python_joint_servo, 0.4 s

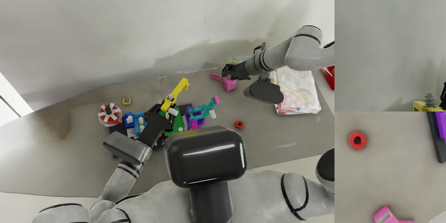R joints 54 46 -143 -104 -97 -44 77, 427 -217 118, 44 20 -88, 29 89 35, 26. L joints 2 -94 155 114 102 -29 -120, 326 4 171, 77 -64 0, -64 -77 0, 22. Camera -61 85 870, 47 -9 -88, -20 -98 0
right.servo_j([0.948, 0.804, -2.504, -1.812, -1.699, -0.768, 1.345])
right.gripper.move(0.026)
left.servo_j([0.043, -1.646, 2.707, 1.987, 1.778, -0.501, -2.096])
left.gripper.move(0.022)

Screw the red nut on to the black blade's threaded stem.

right.servo_j([1.010, 0.893, -2.392, -1.737, -1.587, -1.142, 1.211])
left.gripper.move(0.000)
